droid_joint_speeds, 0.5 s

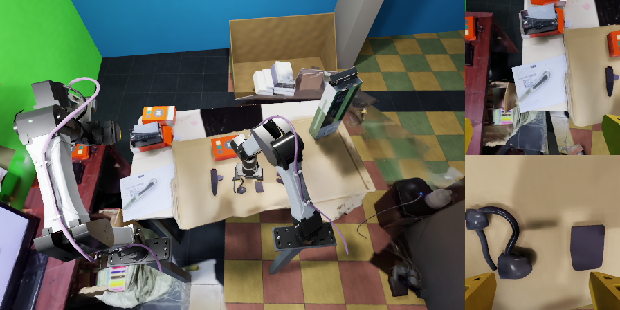R joints 27 130 62 -25 0 35, 290 -128 76, -4 -1 -100, -13 -99 2, 65. L joints 13 76 98 -84 5 11, 269 330 511, 48 3 -88, 2 -100 -2, 93. Camera -195 -36 1136, 50 -3 -86, -9 -100 -2

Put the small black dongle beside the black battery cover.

[-0.36, -0.09, -0.19, 0.08, 0.00, -0.18, 0.13, 0.00, 0.00, 0.00, 0.00, 0.00, 0.00, 0.00]
